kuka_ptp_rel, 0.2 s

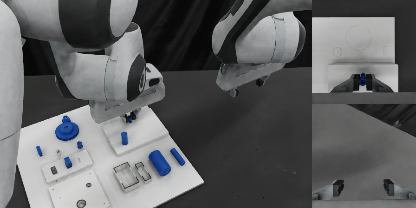R joints 7 19 -8 -132 6 151 17, 529 -266 105, 0 0 -100, 39 -92 0, 76. L joints -32 30 9 -127 -12 156 10, 510 56 41, 0 0 -100, 39 -92 0, 11. Camera -123 48 706, 71 -7 -70, -10 -99 0

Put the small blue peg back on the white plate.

R: GRIP(78.0)
L: PTP_REL {A1 0.11, A2 0.72, A3 -0.18, A4 0.23, A5 -0.18, A6 0.48, A7 0.12}
L: GRIP(6.5)
